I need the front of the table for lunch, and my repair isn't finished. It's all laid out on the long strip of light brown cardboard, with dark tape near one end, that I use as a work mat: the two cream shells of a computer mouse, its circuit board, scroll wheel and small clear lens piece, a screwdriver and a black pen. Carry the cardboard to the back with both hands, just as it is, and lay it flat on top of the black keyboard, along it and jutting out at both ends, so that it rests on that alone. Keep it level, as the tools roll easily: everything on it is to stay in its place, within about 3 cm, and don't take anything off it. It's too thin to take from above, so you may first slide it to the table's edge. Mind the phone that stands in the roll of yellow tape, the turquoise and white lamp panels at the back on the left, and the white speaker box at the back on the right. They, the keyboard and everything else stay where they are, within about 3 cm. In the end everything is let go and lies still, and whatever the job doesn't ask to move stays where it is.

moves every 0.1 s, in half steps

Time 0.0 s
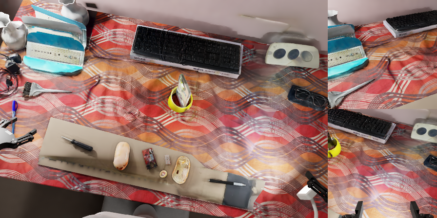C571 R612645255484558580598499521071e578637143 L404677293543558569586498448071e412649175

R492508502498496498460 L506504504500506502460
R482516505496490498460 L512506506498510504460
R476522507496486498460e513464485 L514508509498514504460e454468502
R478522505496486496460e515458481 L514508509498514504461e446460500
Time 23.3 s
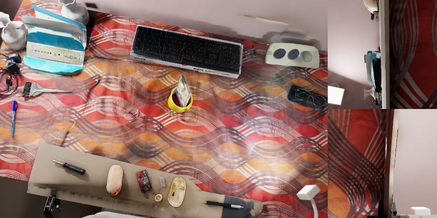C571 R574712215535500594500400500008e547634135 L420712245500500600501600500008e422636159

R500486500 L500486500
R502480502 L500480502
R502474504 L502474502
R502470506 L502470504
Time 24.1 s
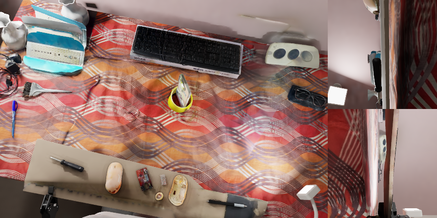C571 R575704217535501594501400501008e547627132 L420705247500500600500600500008e421630156

R502490504e512494496 L502490502
R500494502 L500494500
R500496502 L500496500
R500496502 L500496500
R500496502 L500496500
R500496502 L500496500
R500496502
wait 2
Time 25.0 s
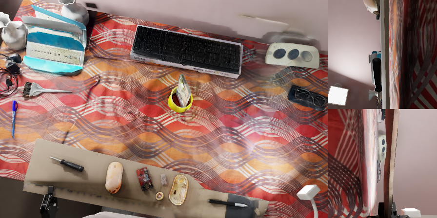C571 R575703217535500594500400500008e548627131 L420704247500500600501600500008e421629156

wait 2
R502492508 L502492508
R503484516 L501484516
R507472528 L507472530
R509464536 L508464538
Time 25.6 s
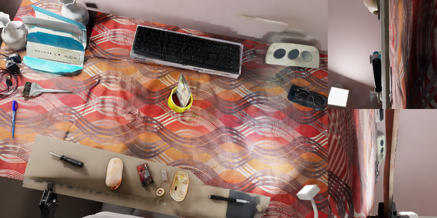C571 R575701220535501594500400501008e549625131 L421701250500500600500600500008e421628155

R512450551 L512450551
R516444561 L516442561
R519434567 L519434567
R521432569 L521434569e482482499
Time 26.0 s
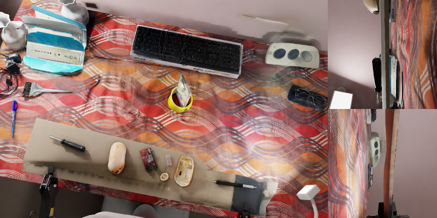C571 R579689234535501594500400501008e551620129 L424689264500501600500600499008e420623154

R523434571e528488497 L523432571e480488503
R525436571e530494499 L525434571
R525438573 L525438569
R527438573 L527438571
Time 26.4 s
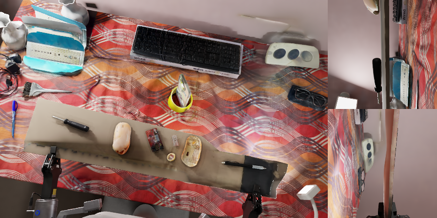C571 R583677248535502594501400502008e556619129 L429677278500501600500600499008e417623154

R527440573502498498493 L529440571
R527442571 L529440571
R527446569 L529444569
R529446571 L529446567
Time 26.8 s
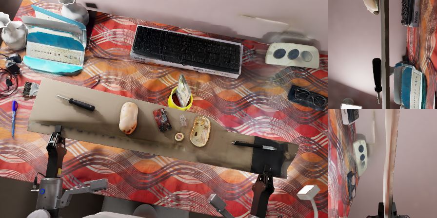C571 R589667262534502594501400502008e560624131 L434667291500502600500600498008e416628157

R527450565 L527450563
R525452561 L526452559
R518466547 L520464545
R515478535 L515478533
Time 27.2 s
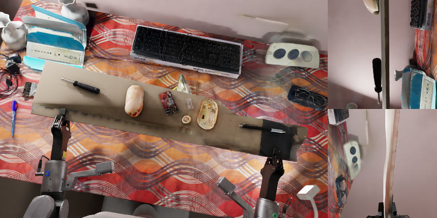C571 R593661272534501594500400501008e565630135 L438661301500501600500600499008e416635161

R513488529 L513488529
R513488529 L515488529
R513490529 L515488529
R513490529 L515486529
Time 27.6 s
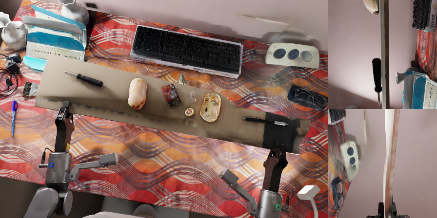C571 R595659277534501594500400501008e568635138 L440659306500501600500600499008e416641165

R513490529 L513488529
R513490529 L513488527
R513492529 L513490527
R513494529 L515494529
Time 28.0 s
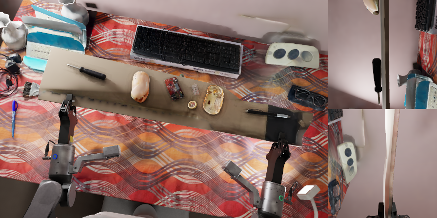C571 R597658282534501594500400501008e571639142 L442658311500501600500600499008e417646169

R515496529502498500493 L515496529
R513498529 L515494529
R513498531e507526524 L513496529502498500494
R511496530e507528526 L513496531
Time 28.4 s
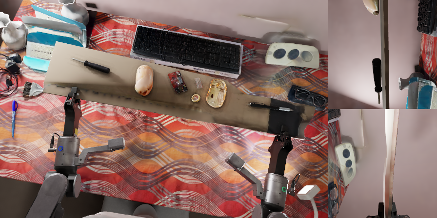C571 R600658288534501594501400500008e573644146 L445657316500500600500600500008e418651174

R511496530 L513496531
R511496528 L511494528
R511498528 L511496528
R511498530 L511498528
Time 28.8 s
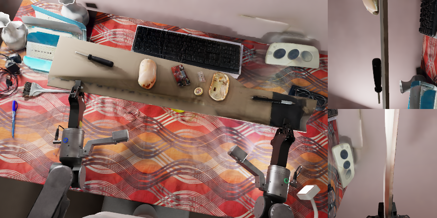C571 R603657294534500594500400500008e576648151 L448657322499500600500600500008e419656180

R511500530 L511498528
R511500530 L511496528
R511500530 L511498528
R511498530 L513498531
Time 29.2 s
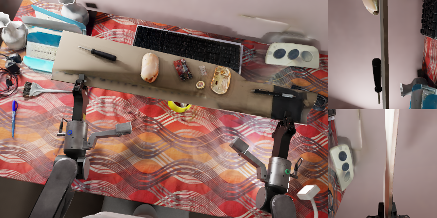C571 R605658300533500594500400500008e578651157 L450657327499500600500600500008e421660185

R511500528 L513498531
R511498528 L513496529
R511500530 L511496528
R511500530 L511498528
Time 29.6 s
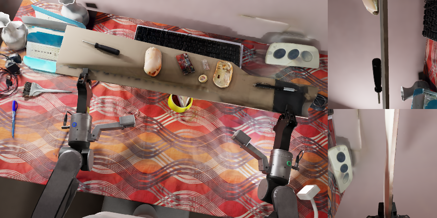C571 R607658305534500594500400500008e580654162 L452658333499500600500600500008e423663191

R511500530 L511498530
R511500530 L511498530
R511500530 L511496530
R511500530 L511498528
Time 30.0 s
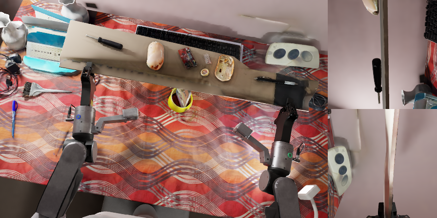C571 R609658311534500594500400500008e582657168 L454658338499500600500600500008e425666197

R511500530 L511498528
R509500530 L511498528
R509500530 L511498530
R509500530 L511498530
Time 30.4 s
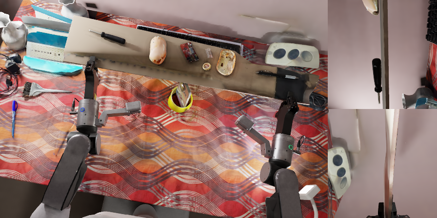C571 R611658316534500594500400500008e584658173 L456658344499500600500600500008e426668202

R509502530 L511498530e501508536
R509502530 L509498530e500506538
R509502530 L509498530
R509502530 L509498530
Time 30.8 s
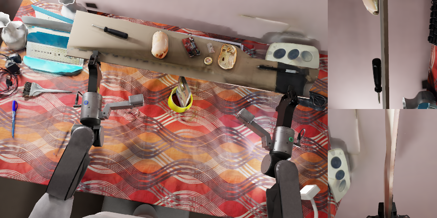C571 R613659322534500594500400500008e585660179 L458659349499500600500600500008e427669208

R509502532 L511500532
R509500530 L511500530
R507502530 L509502530
R507506530 L507504530
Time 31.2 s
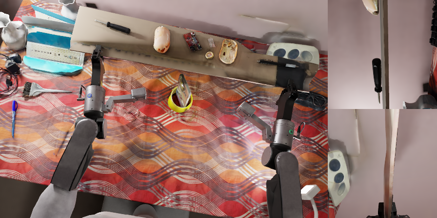C571 R614660327534500594500400500008e585661184 L459660354499500600500600500008e429670213

R507508530 L507506530
R507508528 L509504528
R507508528 L509506528e499500534
R507508530 L507506530e497500536
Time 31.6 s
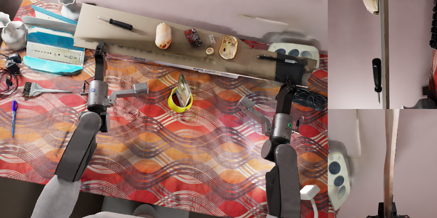C571 R616662332534500594500400500008e586662189 L460662359499500600501600500008e430671218

R505508530 L507504530
R505506528 L507502528
R505512526 L507508526
R503518522 L505514524
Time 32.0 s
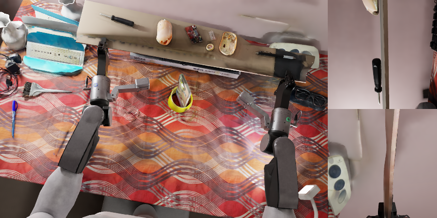C571 R617665338534500594500400500008e585663195 L462664365499500600500600500008e431670224

R503522522 L505518522
R503520522 L505518522
R503520522 L505518522
R503520520 L505518522e499496526
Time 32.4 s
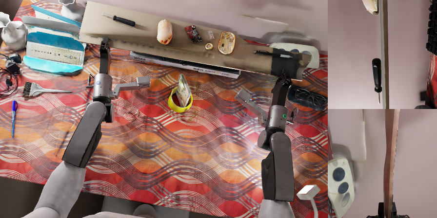C571 R617669342534500594500400500008e584664200 L462669369499500600500600500008e433670227

R503522522 L505518522e497496528
R503520520 L505514522
R501522518 L503518518
R501524516 L503520516
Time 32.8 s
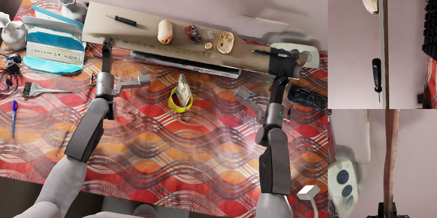C571 R618674345534500594500400500008e583664204 L463674372499500600500600500008e433670231

R501528514 L503524514
R502526512 L503522514
R502526512 L503524514
R501526514 L503524514
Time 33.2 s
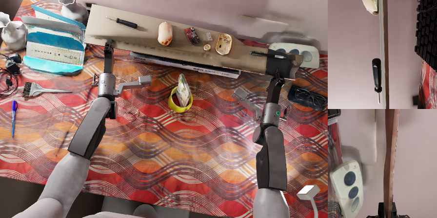C571 R618679347534500594500400500008e582664207 L463679374499500600500600500008e435670233

R501528514 L503524514e499494522
R501526514 L503522514e499494524
R500528512 L501520514
R500528512 L502522512
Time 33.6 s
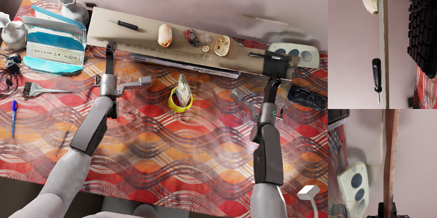C571 R619684349534500594500400500008e580664210 L464684376499500600500600500008e435669236

R500528510 L502524512
R502526508 L504522510
R500522508 L502518510
R500520508 L502516510
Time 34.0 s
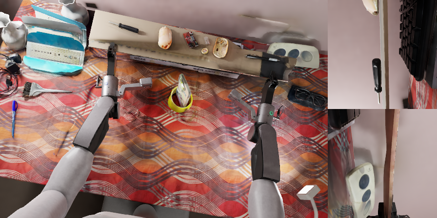C571 R619690351534500594500400500008e579664214 L464690378499500600500600500008e437668239

R500518508 L502514508
R500518506 L502512508e497494518
R500516506 L502512508e495494518
R498514506 L502508508
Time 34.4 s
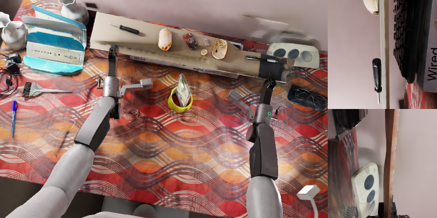C571 R619693351534500594500400500008e578664216 L464693378499500600501600500008e437668241

R498512506 L500506508
R498510506 L500504506
R500508506 L502504506
R500508504 L502504506
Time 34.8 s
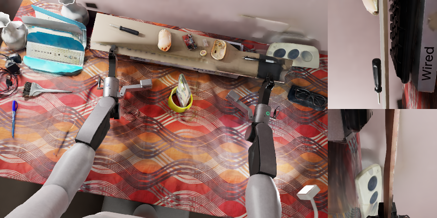C571 R619696352534500594500400500008e578664218 L464695379499500600500600500008e438667242

R500508504 L502502506
R500506504 L502502506
R500504504 L502502506
R500506504 L502502506e495494514
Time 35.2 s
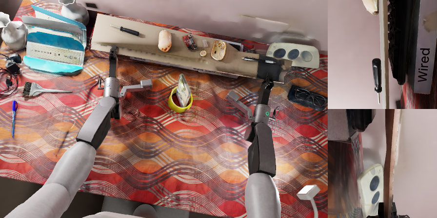C571 R619697352534500594500400500008e578664219 L464697379499500600500600500008e438667243

R498506504 L500502506e493494514
R498504504 L502498506
R498504504 L500498506
R498506504 L500498504
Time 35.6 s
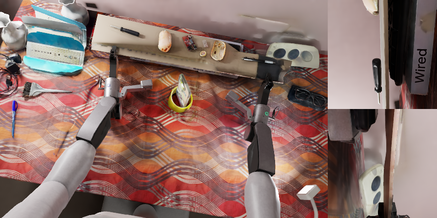C571 R620698353534500594500400500008e577663220 L464698380499500600500600500008e438666245

R498506504 L500500504
R498506502 L502502504
R500506502 L502502504
R500506502 L502502504
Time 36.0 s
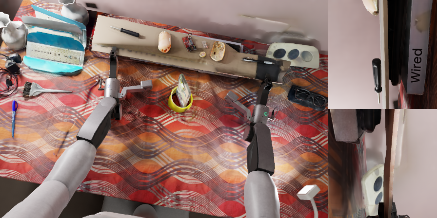C571 R619699353534500594500400500008e577663221 L464699380499500600500600500008e438666245

R498506504 L502500506
R498502502 L502498506
R498502502 L500498504
hold
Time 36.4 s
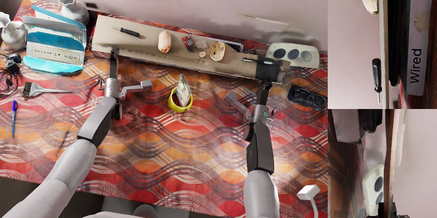C571 R619700353534500594500400500008e577663222 L464699380499500600500600500008e439666246

L502496502
hold
Le494496506
Le494496506
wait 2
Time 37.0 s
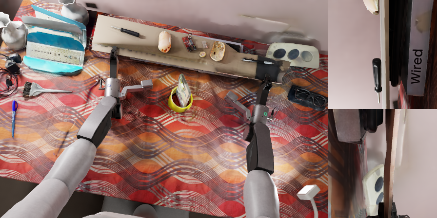C571 R620700353534500594500400500008e577663222 L464699380499500600500600500008e438666246

hold
R498500502500498500525 L500500500500498500525
R500500500500498500525 L500500500500498500525
R502498500500500500519 L500500500500500500520
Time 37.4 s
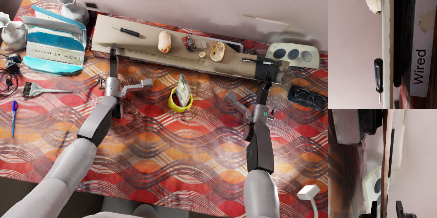C571 R619700353533500594500400500029e577663222 L465698381499499600500600501030e438666247

L500504498498500500505
L500504498
L496506498
L496506498
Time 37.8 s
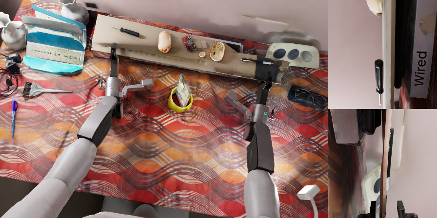C571 R619699353533500594500400500031e577663222 L465698381499500600501600500032e438666246

R498502488 L495504488
R497502476 L495502476
R499504480 L497502482
R499502478 L497502482
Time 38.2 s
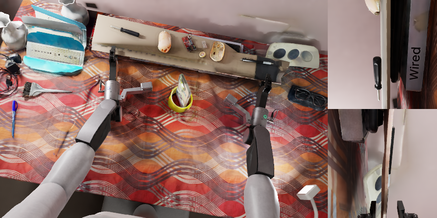C571 R618700350533500595500400500031e577664218 L464699377498500600501600500032e436667243

R497498474 L495500476
R497500468 L495502470
R499502468 L495502470
R499502472 L497500474
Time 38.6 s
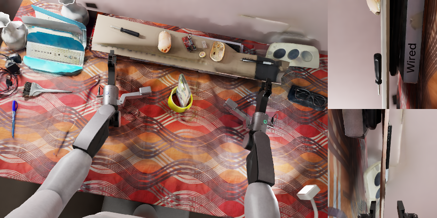C571 R617699345533500595500400500031e578665211 L463699372498500600501600500032e433668238

R497488468 L495486468
R496474462 L493472464
R496452458 L494450460
R496438456 L494438458
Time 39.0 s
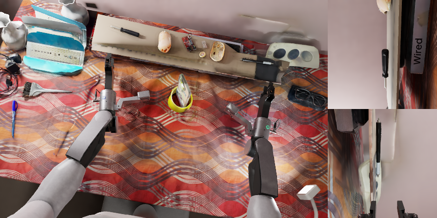C571 R616693338533500594500400500031e579666201 L461692365498501600500600499032e427669231

R495432464 L497432464
R497438468 L497436470
R499464482 L499460484
R502488492 L500486494
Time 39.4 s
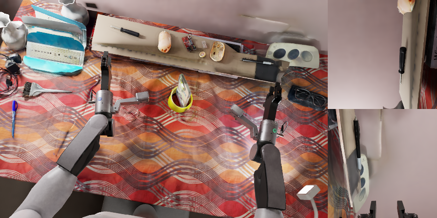C571 R615683333533500594500400500031e581665193 L461682360499500600501600500032e422668225

hold
hold
hold
hold
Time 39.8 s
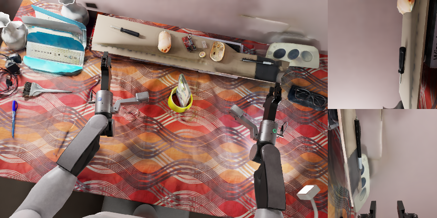C571 R615683333533500594500400500031e581665193 L461682360499500600500600500032e422668225

hold
hold
hold
hold
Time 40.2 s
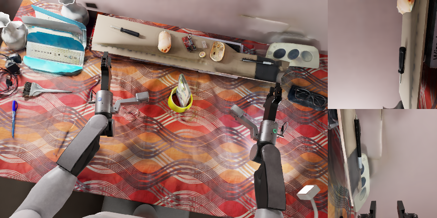C571 R616683333533500594500400500031e581665193 L461683360499500600500600500032e422668225

hold
hold
hold
hold
